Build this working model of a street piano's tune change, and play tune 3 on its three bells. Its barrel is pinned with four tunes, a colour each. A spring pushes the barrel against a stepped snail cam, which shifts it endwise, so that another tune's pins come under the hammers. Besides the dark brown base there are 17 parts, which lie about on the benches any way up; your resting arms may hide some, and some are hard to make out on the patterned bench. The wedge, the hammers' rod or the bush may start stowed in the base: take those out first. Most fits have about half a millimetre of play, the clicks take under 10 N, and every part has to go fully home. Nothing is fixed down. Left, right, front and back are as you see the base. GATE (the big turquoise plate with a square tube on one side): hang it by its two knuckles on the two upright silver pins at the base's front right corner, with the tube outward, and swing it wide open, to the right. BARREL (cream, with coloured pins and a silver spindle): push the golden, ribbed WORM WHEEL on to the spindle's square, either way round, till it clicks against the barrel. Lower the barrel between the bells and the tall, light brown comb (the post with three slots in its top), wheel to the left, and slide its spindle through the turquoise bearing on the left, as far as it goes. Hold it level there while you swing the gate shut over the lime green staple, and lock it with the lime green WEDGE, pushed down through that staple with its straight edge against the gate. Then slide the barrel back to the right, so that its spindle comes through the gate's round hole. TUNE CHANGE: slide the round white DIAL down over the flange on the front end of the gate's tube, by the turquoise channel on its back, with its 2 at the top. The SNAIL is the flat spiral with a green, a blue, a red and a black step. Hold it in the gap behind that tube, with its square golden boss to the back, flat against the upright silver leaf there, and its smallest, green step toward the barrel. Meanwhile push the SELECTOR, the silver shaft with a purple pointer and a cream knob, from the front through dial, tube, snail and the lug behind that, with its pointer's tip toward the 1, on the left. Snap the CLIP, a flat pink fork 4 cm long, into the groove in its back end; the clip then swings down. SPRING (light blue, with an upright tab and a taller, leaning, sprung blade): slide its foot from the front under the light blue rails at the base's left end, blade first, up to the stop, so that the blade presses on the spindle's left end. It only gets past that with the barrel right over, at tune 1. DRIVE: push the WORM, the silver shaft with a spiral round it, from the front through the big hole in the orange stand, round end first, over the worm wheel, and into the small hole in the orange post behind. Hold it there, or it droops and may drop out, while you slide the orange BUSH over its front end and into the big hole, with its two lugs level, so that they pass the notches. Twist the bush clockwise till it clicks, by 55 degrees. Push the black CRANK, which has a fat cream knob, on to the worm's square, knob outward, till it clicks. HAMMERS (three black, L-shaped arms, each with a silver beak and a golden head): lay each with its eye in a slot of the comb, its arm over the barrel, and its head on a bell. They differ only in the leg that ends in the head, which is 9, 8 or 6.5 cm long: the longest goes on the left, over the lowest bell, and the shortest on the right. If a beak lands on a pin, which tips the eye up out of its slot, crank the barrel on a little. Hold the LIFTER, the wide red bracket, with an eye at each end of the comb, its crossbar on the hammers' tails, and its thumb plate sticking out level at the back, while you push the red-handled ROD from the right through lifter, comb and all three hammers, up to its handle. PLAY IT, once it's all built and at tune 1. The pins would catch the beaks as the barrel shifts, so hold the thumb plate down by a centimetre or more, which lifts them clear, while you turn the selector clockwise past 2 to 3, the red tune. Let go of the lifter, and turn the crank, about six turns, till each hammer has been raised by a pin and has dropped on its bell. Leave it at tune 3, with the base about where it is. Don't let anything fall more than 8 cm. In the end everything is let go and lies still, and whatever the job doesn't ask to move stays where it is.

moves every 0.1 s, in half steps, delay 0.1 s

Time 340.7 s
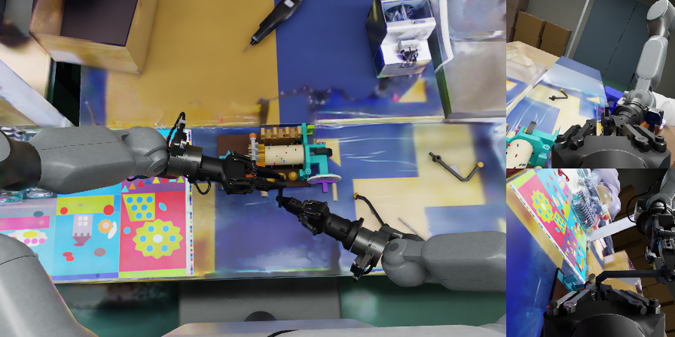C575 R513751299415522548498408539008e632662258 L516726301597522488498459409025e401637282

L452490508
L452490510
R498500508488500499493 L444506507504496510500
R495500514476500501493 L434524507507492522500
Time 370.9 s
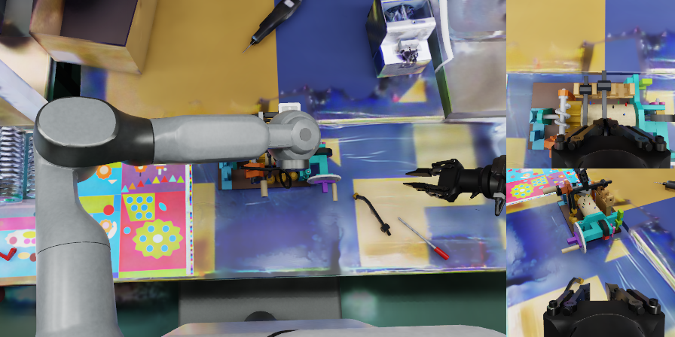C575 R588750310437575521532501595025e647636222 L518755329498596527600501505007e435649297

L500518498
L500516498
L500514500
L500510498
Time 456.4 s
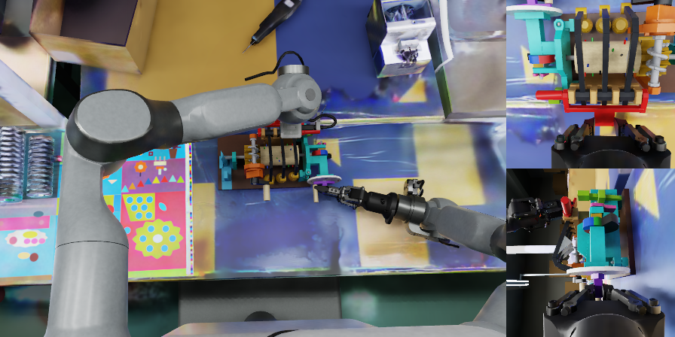C575 R537770309403504524504600500012e620680260 L516760351500597522400501496030e446648299

hold
R500500500500500500514 L500496500510500500490
R500500500500500500510 L500494500520500501490
R512500497500500500507 L500492498524502503490
R526500491 L500490498524502503490
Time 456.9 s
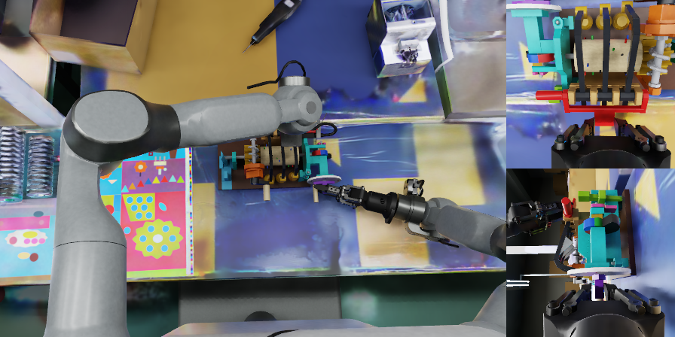C575 R537769309403504524504600501020e621680260 L516759351499595531400501496030e445647299

R535502488 L500490498522500501490
R539504488e515500477 L500490498522500501490
R535504488e515502475 L500490498522502501490
R532502493 L500492498518502501490
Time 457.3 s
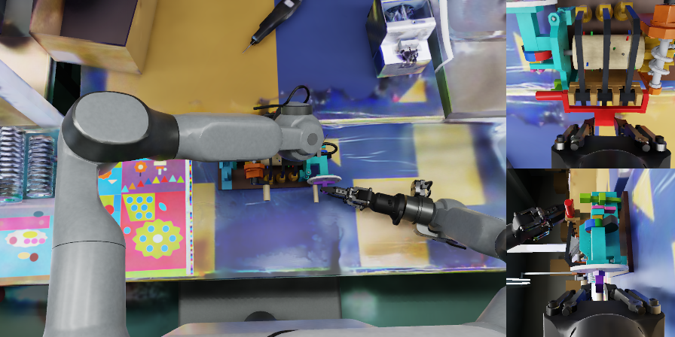C575 R542769308403504523504600501021e622680258 L516757351499588547400501496030e445647299

R526502491 L500494496514500501490
R518504493 L500496498508500500490
R514504493 L500500498502500502516
R514502493 L500500498500500502516
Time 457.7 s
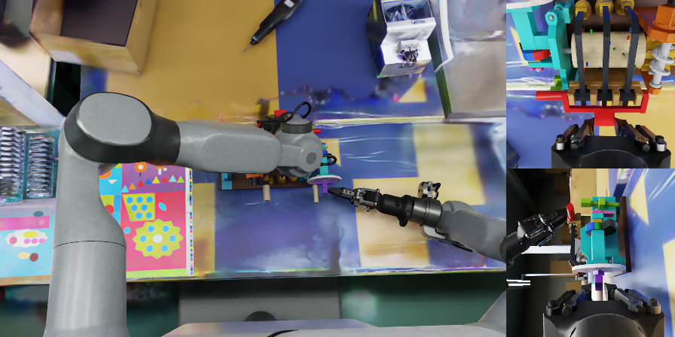C575 R546769307403504524504600501021e623680256 L516756351499584555400501496030e445647299

R514502491e509502482 L500500500500500500513
R516504491e509504480 L508498498
R518504495 L508498498
R516502495 L508498498
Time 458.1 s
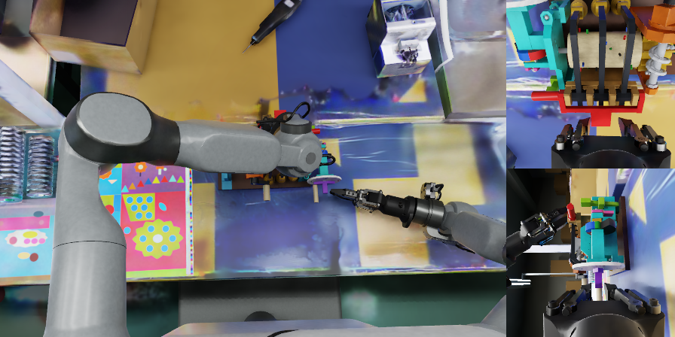C575 R548769307403504524504600501021e624681254 L515756351497584555400500496044e445647299

R512502495 L508498498
R508502496 L506498498
R506502494
R504502494
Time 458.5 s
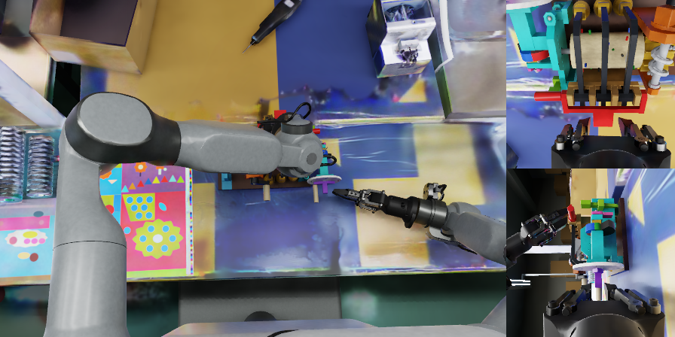C575 R549769307403504524504600501021e624681253 L516756351498584555400500496044e445647299

R504502494
R502502496
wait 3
R496474506499500488500 L500490494
R489444512497500476500 L501480488
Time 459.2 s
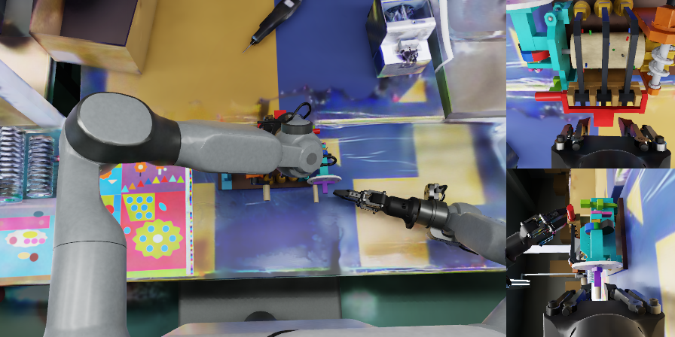C575 R549769306403507524507600499021e626678253 L516756351498584555400500496044e445647299

R495418524499502478500 L499478486
R495416528497502474500 L494470464496502496491
R487418527497502468500 L491460442494504492491
R487428531501502472500 L485474429493506486494
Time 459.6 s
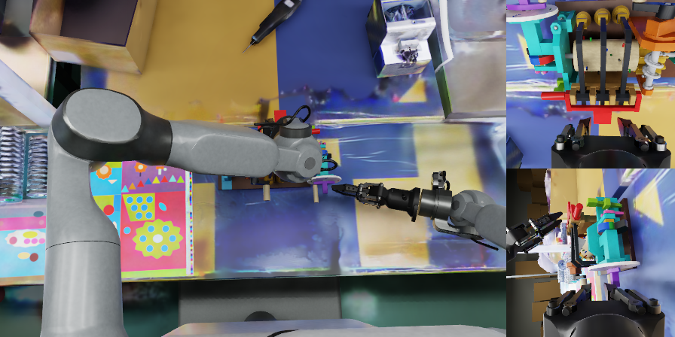C575 R547759308407529523528596495021e638660247 L515750345500584554400503497039e440644299

R489452526499500476500 L483496425491508480500
R489472522499500480500 L479506433491508482500
R487478523499498478500 L479506431489508481500
R485488521497498474500 L479506427489506477500
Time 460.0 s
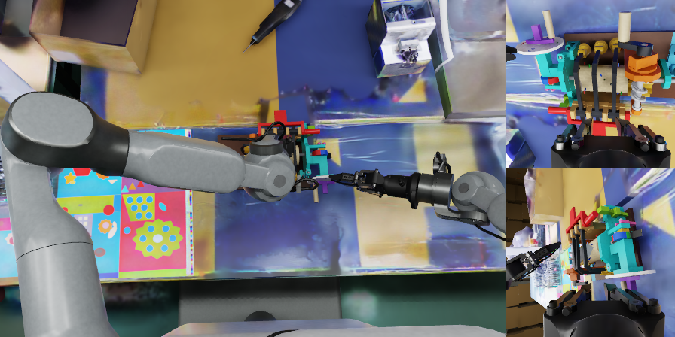C575 R545753311414546521546588492021e642649242 L512748332515586548401516501036e426642295

R483482523501498480500 L479508441491504482500
R481484521501496478500 L481512435491504482500e449488476
R485492521499496470500 L479510431489502475500e441486469
R481484519501496480500 L478508447491502486500
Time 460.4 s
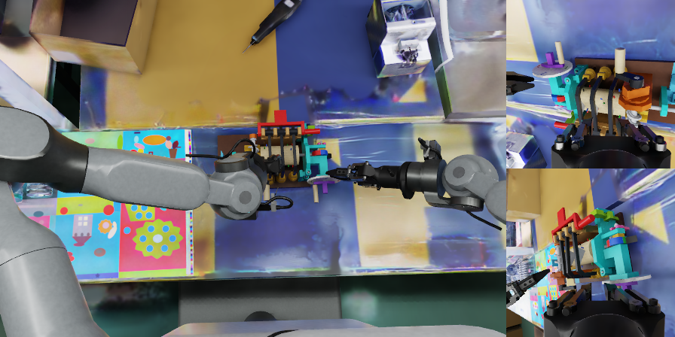C575 R544754314425564519563577491021e642647242 L510749320531585542406533502036e412641289

R475484519501496482500e491486532 L478512449493500484500
R481494519499496474500e486486543 L483516439491500474500
R477488515501494482500 L476522447491500484500
R477488517501494482500 L482526449493500486500e473504477
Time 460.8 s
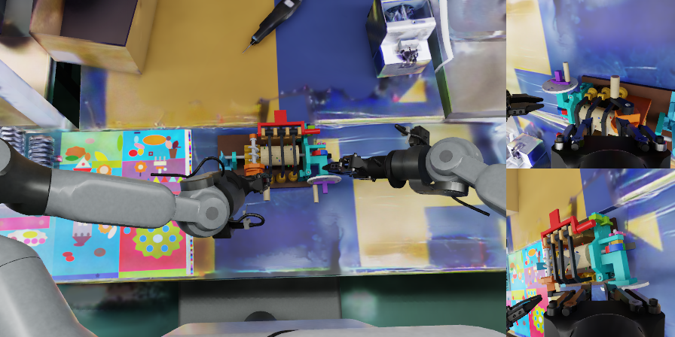C575 R541753317436575517575565492021e641645247 L506751310543582538412547500036e400643281

R485498515499496474500 L484532445493498478500e469508473
R475488517501494480500 L474540447491496482500
R473488517503492478500 L483524469494498492500
R477496521503492468500 L492510490
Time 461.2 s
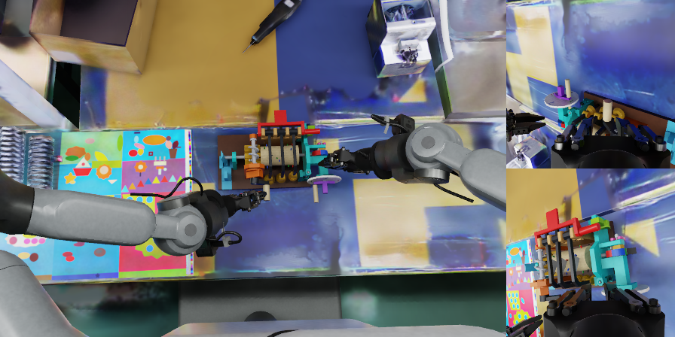C575 R540753319450586514586551493021e637644255 L503756300554577535419558497036e394645276

R469496521504490466500 L498504498e511486513
R465500520506490466500 L498504498e515484517
R469506519505492468500e438490583 L496504500
R469510511503492474500e439492573 L496502502
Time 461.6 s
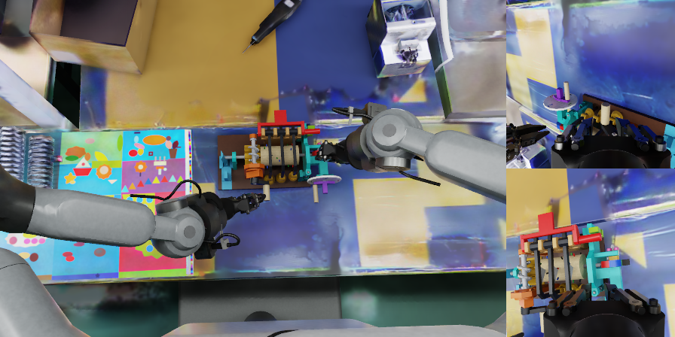C575 R538755323473595515596528497021e629644268 L503756300554577534419559497036e395644277

R479508513505492478500
R483508511505494482500
R486506507503496484500
R488506507503496488500 Le511488513
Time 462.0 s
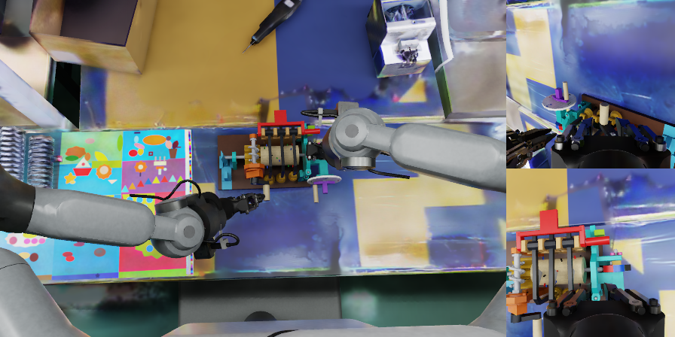C575 R536757325488598517599512501021e620643279 L503757300554577534419559497036e395643277

R488506507502496490500 Le511488513
R494506508503498488500
R492506508503498488500
R490504504500498492500e479514513
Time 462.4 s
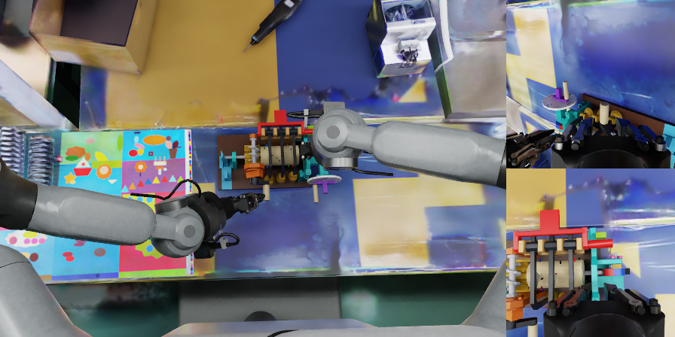C575 R535758326496598518600504503021e614644284 L503757300554577534419559497036e396642279

R492502502e492514504
R494500502
hold
hold
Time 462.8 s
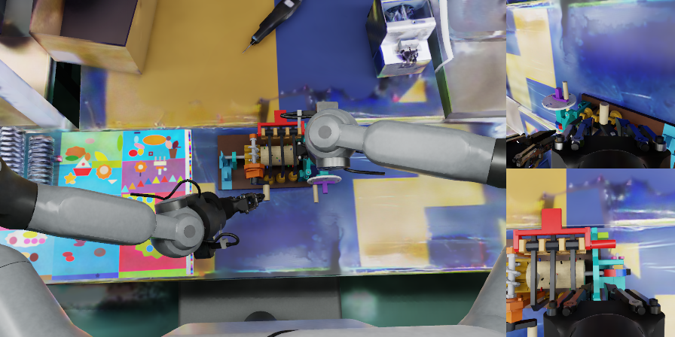C575 R534759326498598518600501503021e612646285 L503757300554577534419559497036e397642279

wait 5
R498514502 L512516507
R498524504 L520528511
R498526502500498500500 L520530511
R500522500 L516524511
R500518500 L514518509e525506517
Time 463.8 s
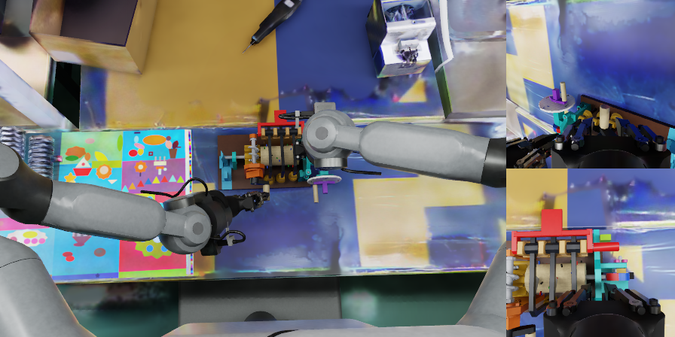C575 R533762328498598519600501504021e611648286 L506761302554577534419558497036e401645282

R500516500 L510516506e525502517
R500512500 L506512504
R502510498 L504510504
R502510498 L506510502
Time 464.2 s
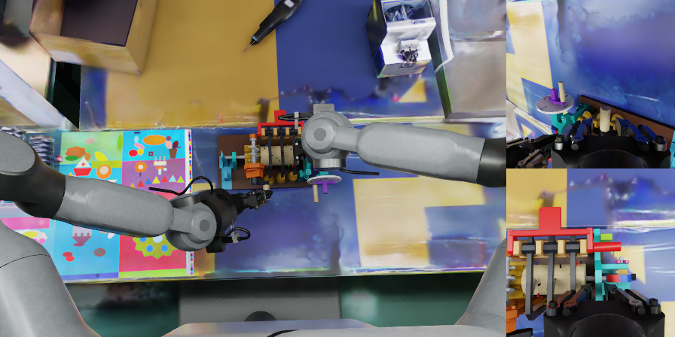C575 R533764328498598519600501504021e610649286 L508764303554577534419558497036e405646284

R500510498 L506510502
R500510498 L506508502
R500510500 L508508500e518498511
R502508500 L508506500e519496513
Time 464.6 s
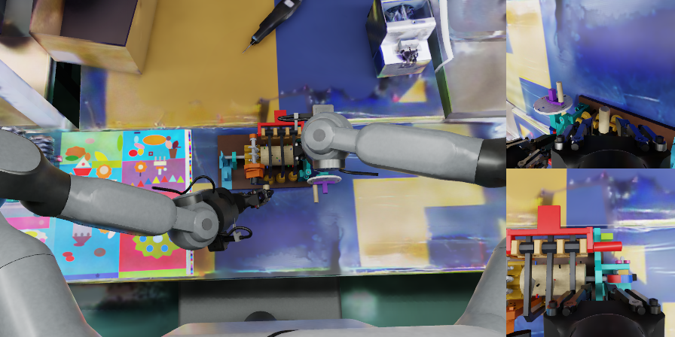C575 R533766328498598519600501504021e610649286 L509766304554577535419559497036e406647285

R500506498500500500479 L502504500502502502464
R500504498500500500479 L498502502502500502464
R500502498500500500489 L498500500500500500477
R498502498500500500491 L500500498500500500486
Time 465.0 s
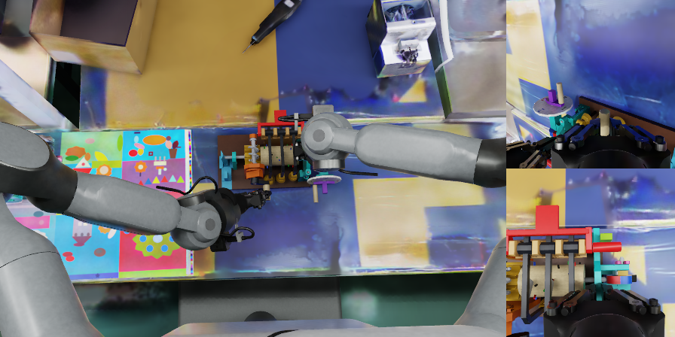C575 R534767329498598519600501504010e609650286 L509766304554577535419558497015e408647287

R498502498500500500491 L500500498500500500486
R498502498500500500491 L500500500500500500486
hold
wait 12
L490514500
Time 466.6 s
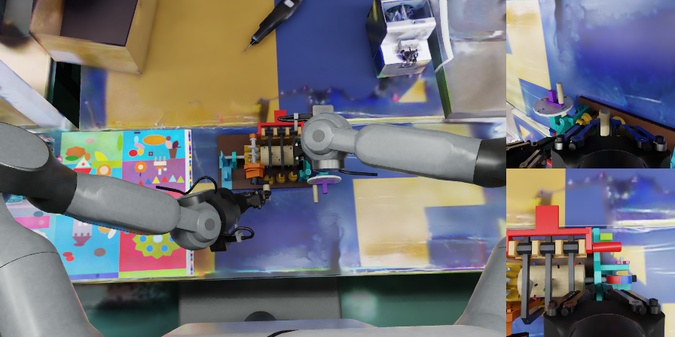C575 R534767329498598519600501504010e609650286 L509766304554577535419558497015e408647286

L478528499
L462528498
L454520496
L452506498
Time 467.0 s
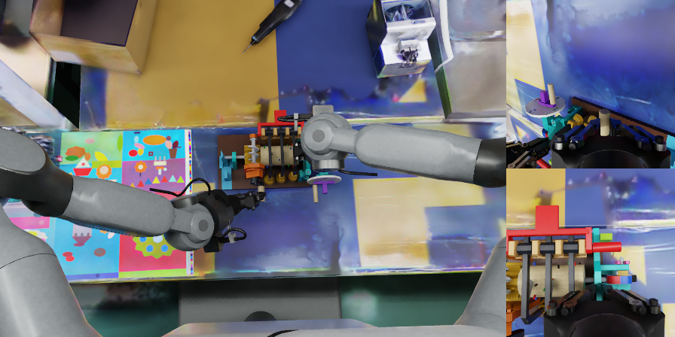C575 R534767329498598519600501504010e609650286 L505770304554576535419559497015e406647285

L454496500e480470491
L462480498e480462491
L466472498
L478464499
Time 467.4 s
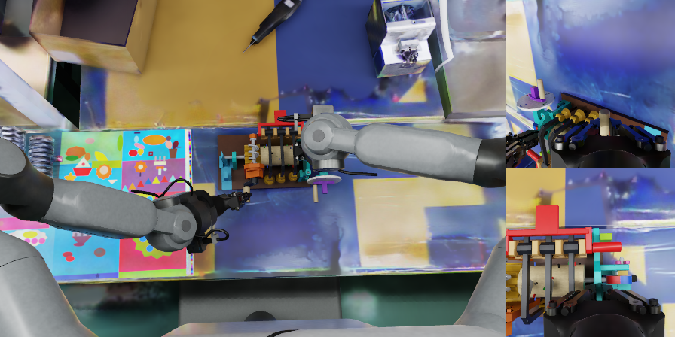C575 R534767329498598519600501504010e609650286 L496768304554577535419558497015e401643282

L486458499
L498456498
L508456498
L520462499
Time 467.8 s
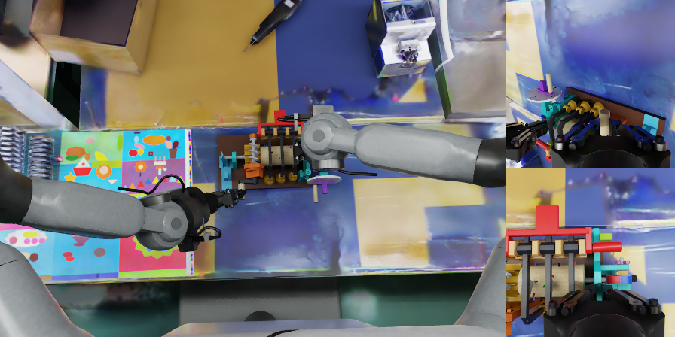C575 R534767329498598519600501504010e609650286 L495760304554577535419558497015e398636280

L528468499
L538476500
L548480500e514512511
L548494500e517524513
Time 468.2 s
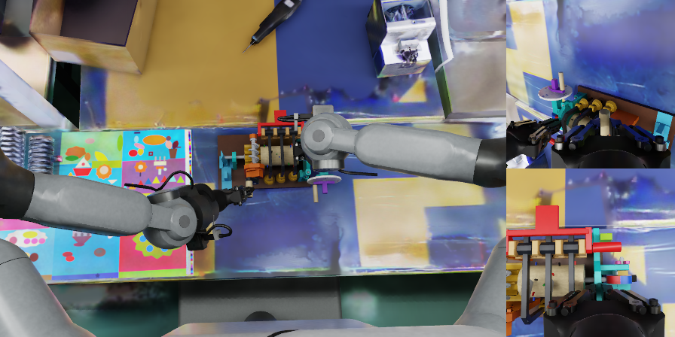C575 R534767329498598519600501504010e609650286 L500755304553577535418558497015e400635282

L548506500
L542520500
L536528500
L524536501
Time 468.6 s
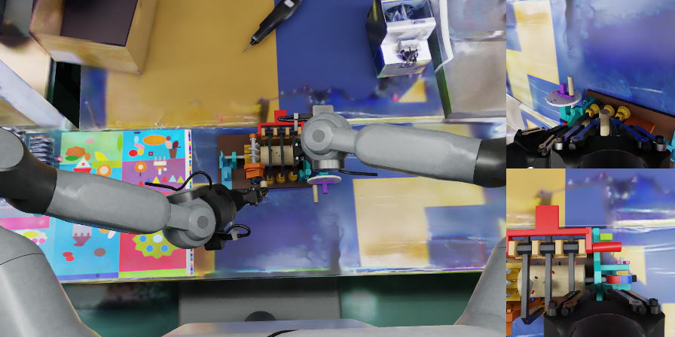C575 R534767329498598519600501504010e609650286 L508757304553577535419558497015e405640285

L514540501
L500542500
L492542500
L478536499
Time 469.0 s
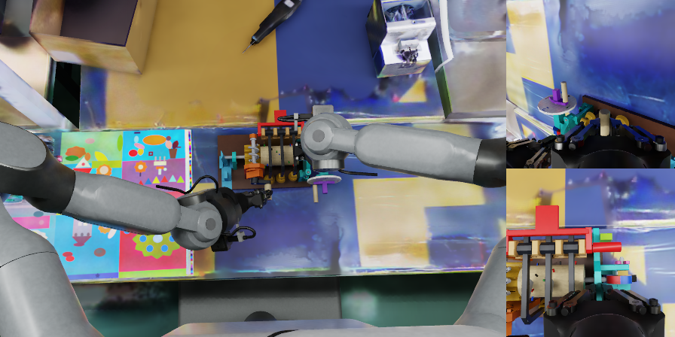C575 R534767329498598519600501504010e609650286 L510765304554577535419558497015e408646286

L470532499
L458524498
L452516498e484484493
L452500498e482472493
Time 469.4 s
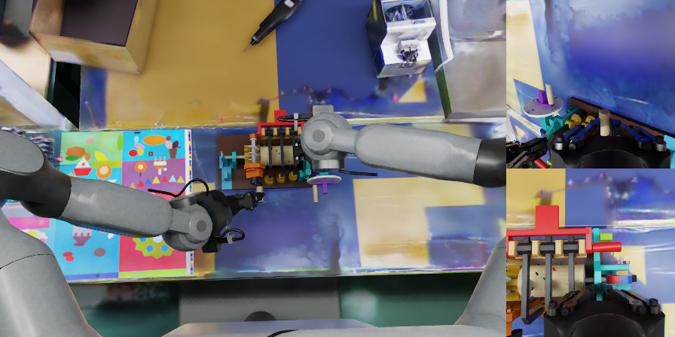C575 R534767329498598519600501504010e609650286 L504770304554576535419559497015e405647284

L456490498
L464476498
L470468499
L480460499
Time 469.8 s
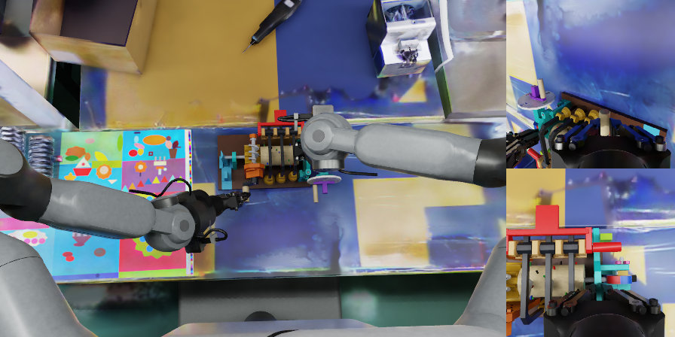C575 R534767329498598519600501504010e609650286 L496767304554577535419558497015e401642282

L490458500
L506458500
L516460499
L514474499
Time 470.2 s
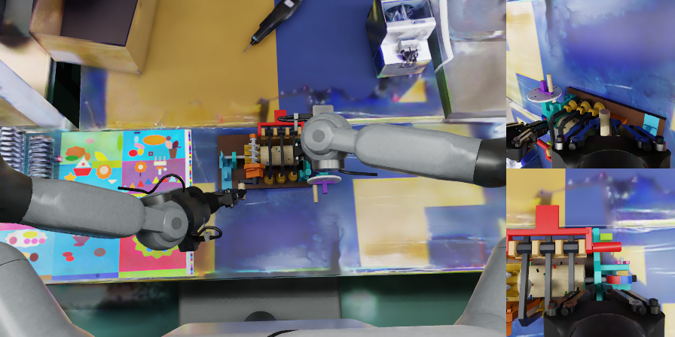C575 R534767329498598519600501504010e609650286 L495760304553577535419558497015e398636280

L508488498
L506492498
L506492498
L506494498
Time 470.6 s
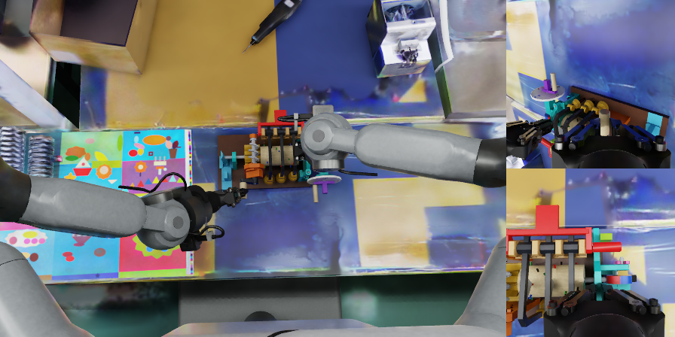C575 R534767329498598519600501504010e609650286 L495758304553577535418558497015e398635280

L506494498
L506494498
L506494498
L504494498
L504494498
L504494498
L504494498
L504496498
L504496498
L504496498
L504496498
L504496498
L504496498
L516484499
L530472499
L546472500
L554480500
L546502500e521526515
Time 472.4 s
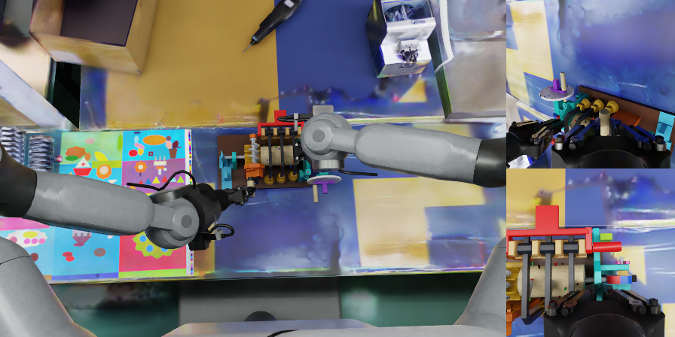C575 R534767329498598519600501504010e609650286 L501755304553577535418558497015e401634282

L546512500e523534515
L540524500
L532532499
L520538499
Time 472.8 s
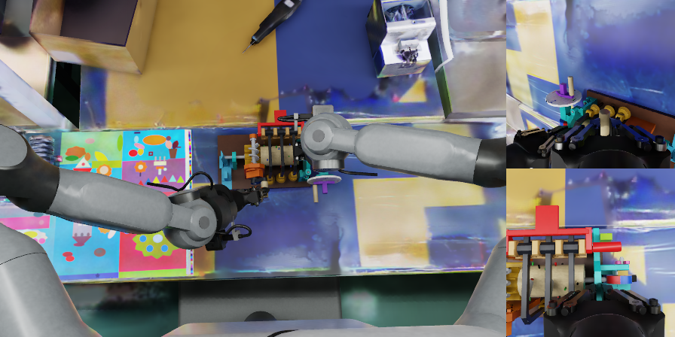C575 R534767329498598519600501504010e609650286 L508758304553577535418558497015e406640286

L512542501
L498544500
L488544499
L474540497
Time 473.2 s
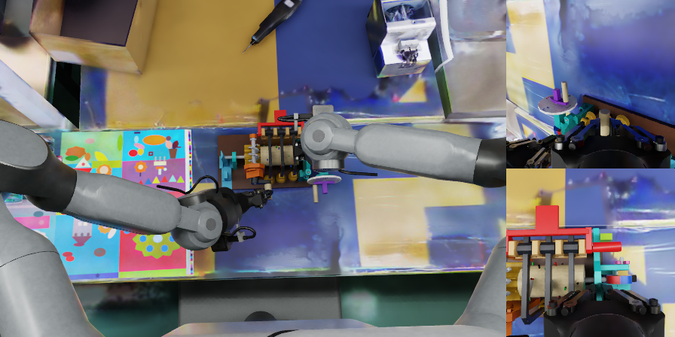C575 R534767329498598519600501504010e609650286 L510765304554576535419559497015e408645287

L464536496
L454528496
L446520498e482486491
L438510499498498506490e476476489
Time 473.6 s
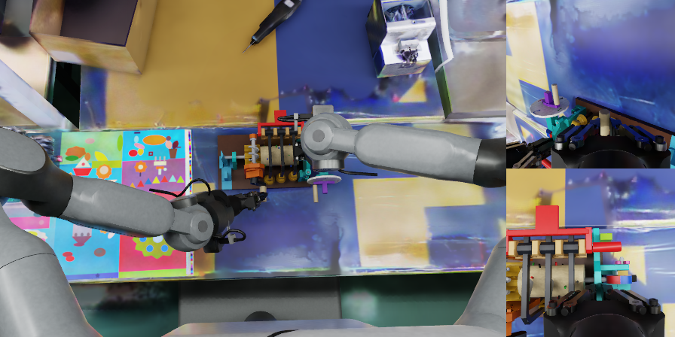C575 R534767329498598519600501504010e609650286 L506769304556575534420560499015e406647285

L432502501498496506490
L460478500
L470470499
L482464499
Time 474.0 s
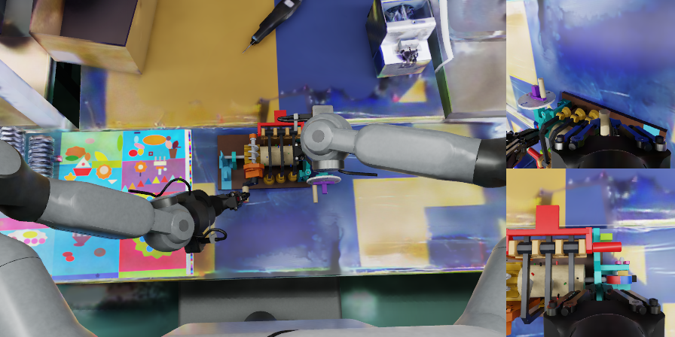C575 R534767329498598519600501504010e609650286 L496767303554577535419558497015e400642282

L492460500
L506460498
L514460499
L526466499
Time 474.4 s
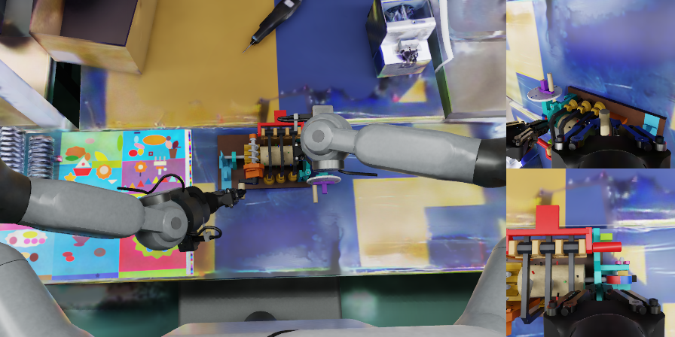C575 R534767329498598519600501504010e609650286 L495759304553577535419558497015e398636280

L534472498
L540484498
L544492498e517518513
L544504498e519530515
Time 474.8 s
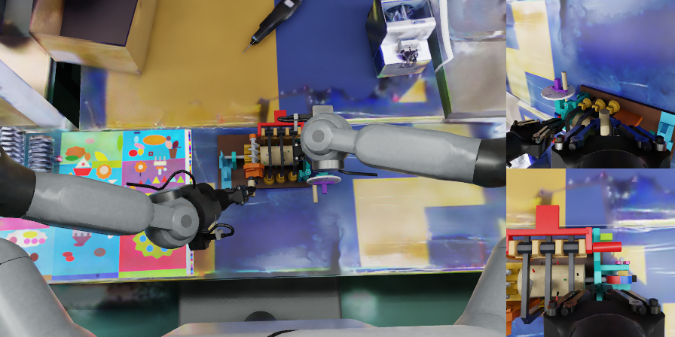C575 R534767329498598519600501504010e609650286 L501754304553577535418558497015e400634282

L544514498
L538526500
L532532499
L522538499
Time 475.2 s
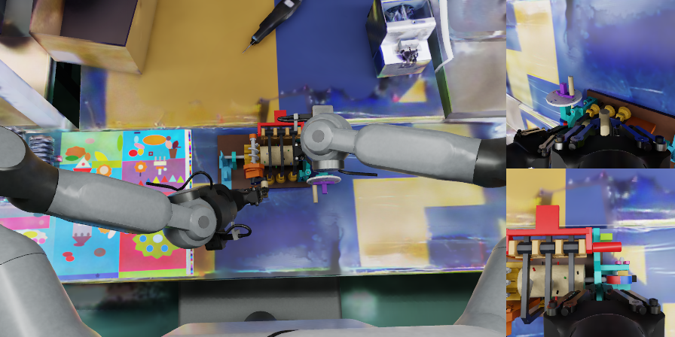C575 R534767329498598519600501504010e609650286 L508758304553577535419558497015e405640285

L512542499
L500544500
L490544500
L490528498
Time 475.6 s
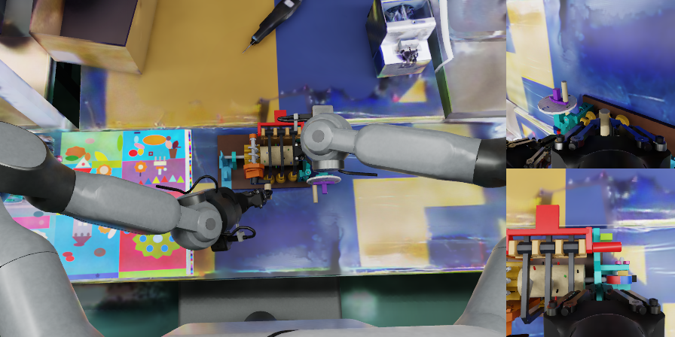C575 R534767329498598519600501504010e609650286 L510765304554577535419559497015e408646287

L484524497
L476526497
L470530497e502500500
L470530497e506498504
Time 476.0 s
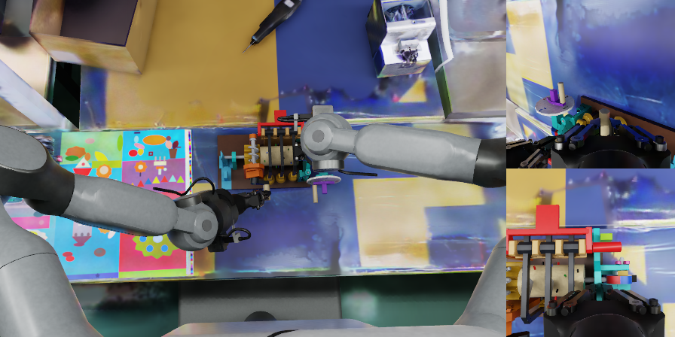C575 R534767329498598519600501504010e609650286 L509766304556575535421561498014e407647286

L464528496498498508490
L460528496496498508490
L456528496496498508490
L462520498498496506490
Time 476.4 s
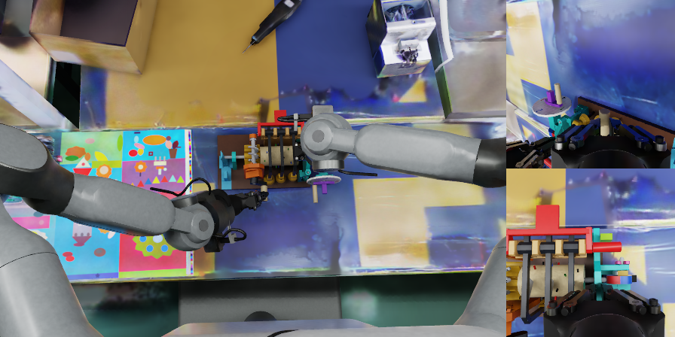C575 R534767329498598519600501504010e609650286 L508768304557575534421561499015e407646286

L462518500498496506490
L460518500498496508490
L456520500498496508490
L456520502498494508490
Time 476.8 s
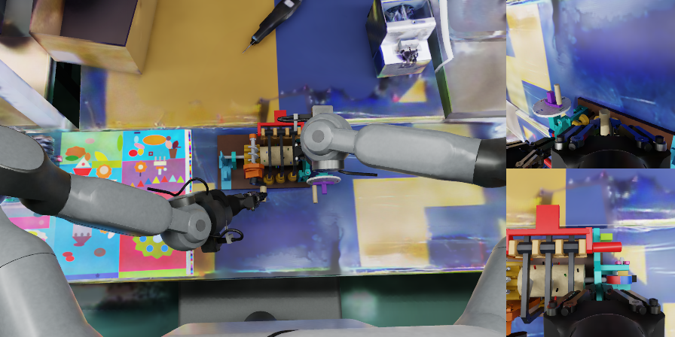C575 R533767328498598519600501504010e609650286 L507768303558575534421561500015e407646286

L460520502498494508490e498492500
L462520502498494508490e500494502
R504502502 L464520502498496508490
R504502502 L466520502498496508490
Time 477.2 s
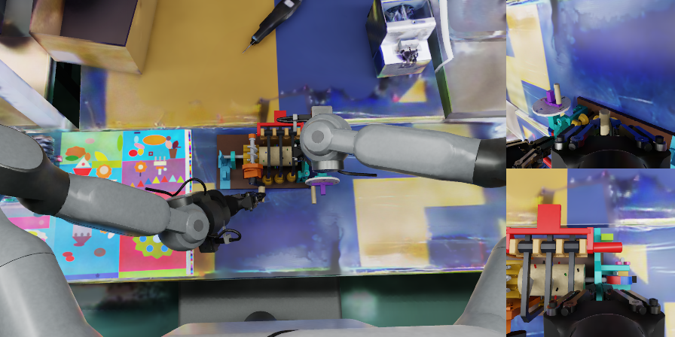C575 R533767328498598519600501504010e609650287 L506768303558575534421561500015e407645286

R506502502 L466520502498494508490
R506502502 L466520502498494508490
R506502502 L466520502498494508490
R506502502 L466520502500494508490
R506502502 L466520502500494508490
R506502502 L466522502498496508490
